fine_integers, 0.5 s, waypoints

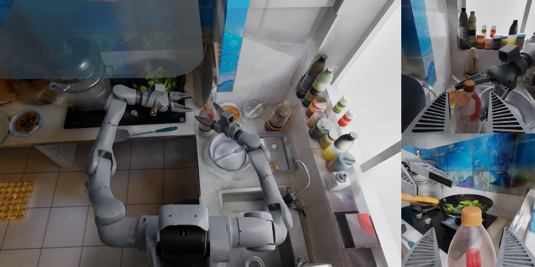R 645 -83 224, 74 63 -25, 65 -76 0, 119. L 634 0 306, 11 -93 -34, -99 -12 0, 70. Camera -92 -32 1322, 48 -2 -88, -1 -100 2
64464,-8321,22389,-20600,-7572,-15952,11863,63424,45,30600,15630,-13892,10964,6960

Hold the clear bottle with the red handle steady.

64710,-8455,13286,-19124,-8765,-15494,11975,63428,54,30592,15644,-13886,10945,6941
